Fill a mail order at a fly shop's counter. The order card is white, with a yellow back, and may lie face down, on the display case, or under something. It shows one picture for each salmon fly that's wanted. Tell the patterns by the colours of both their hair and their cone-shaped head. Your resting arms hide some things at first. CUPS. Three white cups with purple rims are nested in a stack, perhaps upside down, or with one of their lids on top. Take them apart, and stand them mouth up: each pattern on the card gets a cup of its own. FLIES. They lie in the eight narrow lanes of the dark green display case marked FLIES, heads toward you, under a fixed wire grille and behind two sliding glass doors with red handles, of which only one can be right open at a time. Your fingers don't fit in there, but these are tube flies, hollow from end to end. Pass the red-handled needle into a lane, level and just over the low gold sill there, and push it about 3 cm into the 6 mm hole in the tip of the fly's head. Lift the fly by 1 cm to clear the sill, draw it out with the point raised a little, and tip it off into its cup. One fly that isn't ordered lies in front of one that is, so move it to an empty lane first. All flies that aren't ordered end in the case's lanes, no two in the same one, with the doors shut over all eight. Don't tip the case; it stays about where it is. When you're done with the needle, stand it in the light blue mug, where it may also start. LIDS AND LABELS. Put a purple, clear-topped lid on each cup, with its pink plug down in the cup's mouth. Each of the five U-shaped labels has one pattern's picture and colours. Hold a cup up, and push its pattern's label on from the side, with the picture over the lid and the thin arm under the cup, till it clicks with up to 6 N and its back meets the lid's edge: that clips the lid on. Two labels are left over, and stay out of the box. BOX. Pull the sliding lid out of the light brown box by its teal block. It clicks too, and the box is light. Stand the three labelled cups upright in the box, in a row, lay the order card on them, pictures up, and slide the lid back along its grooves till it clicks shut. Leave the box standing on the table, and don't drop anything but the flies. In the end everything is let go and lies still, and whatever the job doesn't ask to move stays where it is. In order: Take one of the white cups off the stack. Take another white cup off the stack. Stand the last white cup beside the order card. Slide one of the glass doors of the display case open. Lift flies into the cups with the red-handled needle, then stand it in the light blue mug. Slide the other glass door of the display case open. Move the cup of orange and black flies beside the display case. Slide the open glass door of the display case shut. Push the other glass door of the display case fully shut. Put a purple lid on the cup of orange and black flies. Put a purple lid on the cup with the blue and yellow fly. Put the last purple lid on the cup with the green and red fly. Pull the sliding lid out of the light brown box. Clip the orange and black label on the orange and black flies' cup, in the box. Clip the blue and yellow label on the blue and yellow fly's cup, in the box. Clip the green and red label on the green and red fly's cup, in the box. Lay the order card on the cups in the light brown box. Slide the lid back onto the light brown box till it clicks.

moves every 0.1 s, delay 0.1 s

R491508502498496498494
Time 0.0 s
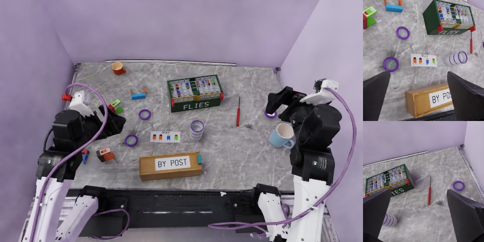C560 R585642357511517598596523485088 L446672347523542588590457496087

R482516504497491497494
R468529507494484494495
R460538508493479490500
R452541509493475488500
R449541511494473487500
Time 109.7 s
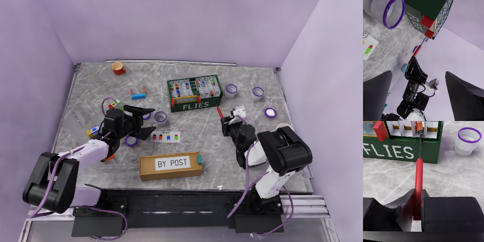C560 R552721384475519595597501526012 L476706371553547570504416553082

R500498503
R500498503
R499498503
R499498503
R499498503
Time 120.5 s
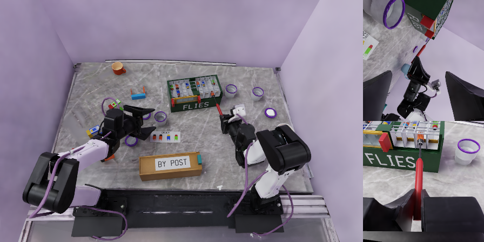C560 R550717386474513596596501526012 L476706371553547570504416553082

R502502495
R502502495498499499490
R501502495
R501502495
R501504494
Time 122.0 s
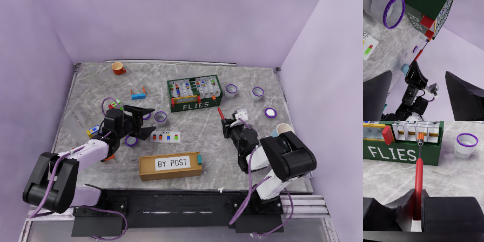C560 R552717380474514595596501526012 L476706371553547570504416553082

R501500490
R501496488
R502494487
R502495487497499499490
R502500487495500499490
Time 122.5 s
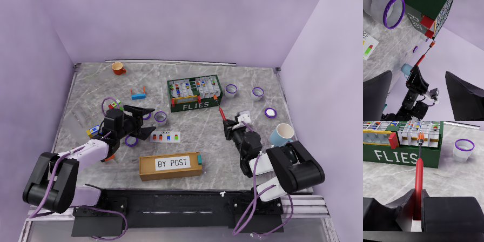C560 R552710376473508596596501527012 L476706371553547570504416553082

R502508488492500498490
R502513489491500498490
R503516492491500497490
R502519495491500498490
R502521496491500498490
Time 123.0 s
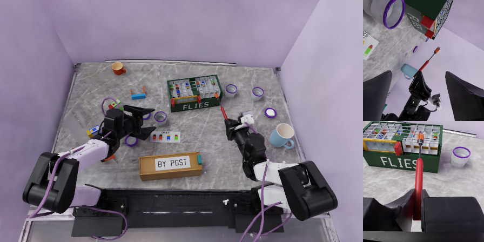C560 R553707374473508596596501527012 L476706371553547570504416553082

R502519497492500498490
R501516498493500498490
R501515498494500499490
R501512498495500499490
R501509499497500499490
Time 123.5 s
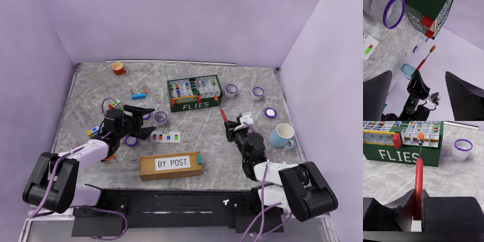C560 R553710373473513595596501527012 L476706371553547570504416553082

R501506499
R500503500
hold
hold
hold
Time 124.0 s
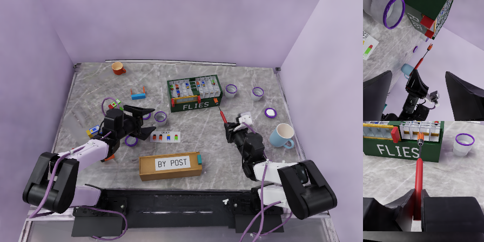C560 R553712373473515595596501527012 L476706371553547570504416553082

hold
hold
hold
R500498501
hold
hold
R500497500
R500497500
R500497500
R499498500
R500498500
R500498500
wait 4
R503499498499501500490
R507497497499502500490
R510496493499503500490
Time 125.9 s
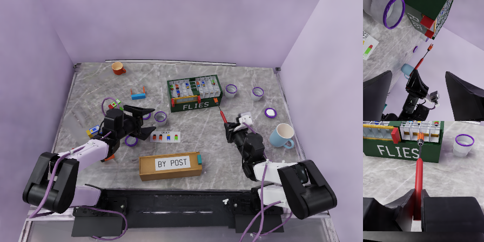C560 R553710373473513595596501527012 L476706371553547570504416553082

R512499491498503500490
R514505489495504499490
R514508489493504499490
R515509489493505499490
R516511489492505499490
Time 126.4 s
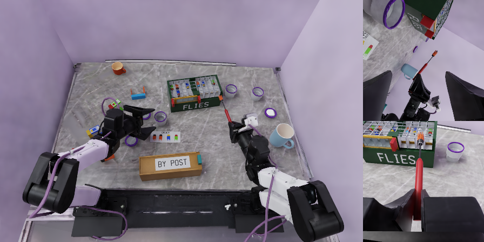C560 R557704370476509597597501524012 L476706371553547570504416553082

R520514491491506499490
R523516493490507499490
R523518499490507499490
R519520505491506499490
R513520510492505499490
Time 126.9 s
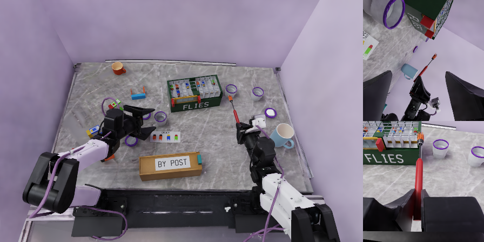C560 R565704369485511598599501515012 L476706371553547570504416553082

R508515513494503500490
R505505517498502500490
R506494520503503501490
R504488524505502501490
R503486526506502501490
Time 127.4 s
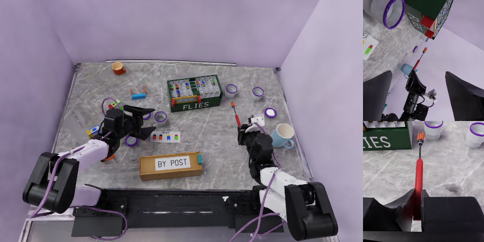C560 R569715372490524597600501510012 L476706371553547570504416553082

R503486528506502501490
R502487529506502501490
R503489530506502501490
R504490530506503501490
R505490531506503501490
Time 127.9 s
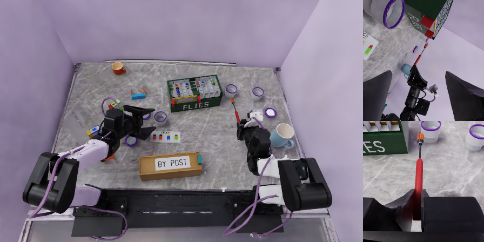C560 R569717379492524597600501508012 L476706371553547570504416553082

R505490531506503501490
R504489526506503501490
R504490524505503500490
R504491521504503500490
R505492521504503500490
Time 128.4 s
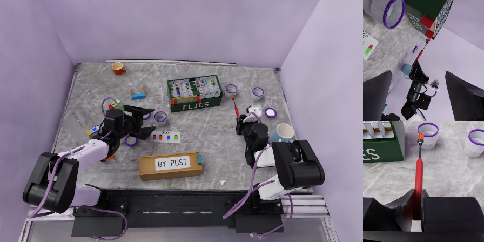C560 R570718385493522597600501507012 L476706371553547570504416553082

R505494519503503500490
R506495518503503500490
R506495518503504500490
R506494519503504500490
R506494517503504500490
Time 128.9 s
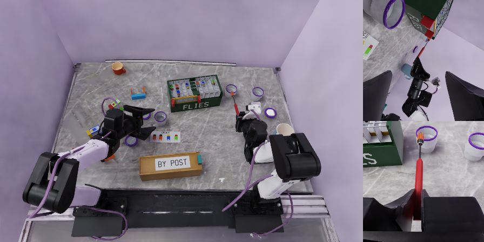C560 R570719389494521597600501506012 L476706371553547570504416553082

R505493514503503500490
R505493511503503500490
R505493509502503500490
R505494509502503500490
R505494509502503500490
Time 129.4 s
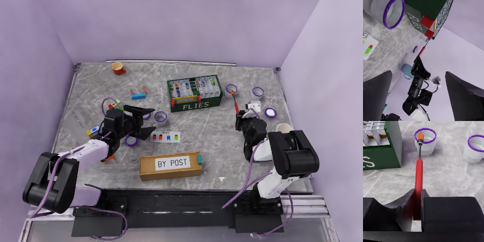C560 R570719390494520598600501505012 L476706371553547570504416553082

R504496508
R503498505
R502500502
hold
hold
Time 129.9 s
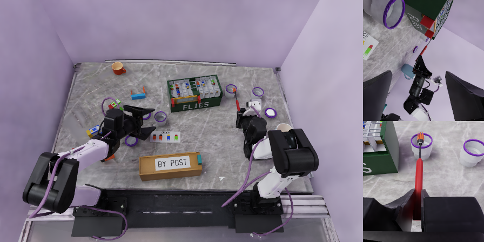C560 R571717393497519598600501503012 L476706371553547570504416553082

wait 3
R499500500498499500490
R499500501496499500490
R499501501494499500490
R499501500493499500490
R498501499492499500490
R498502498491499500490
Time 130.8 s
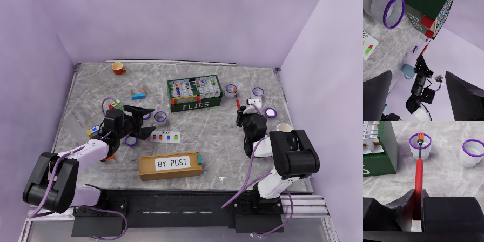C560 R572717394498522597600501502012 L476706371553547570504416553082

R498504497490499500490
R498505496490499500490
R498504496490499500490
R499504496490499499490
R499501497491499499490
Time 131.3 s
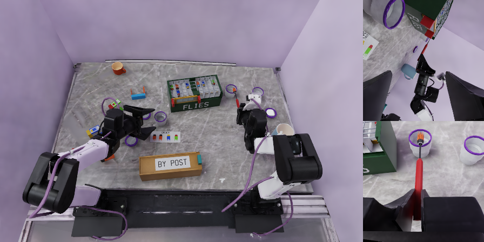C560 R572717395498530595600501502012 L476706371553547570504416553082

R499500497492498500490
R499499496492498500490
R498499496492498500490
R497498496492498499490
R496497496492498500490
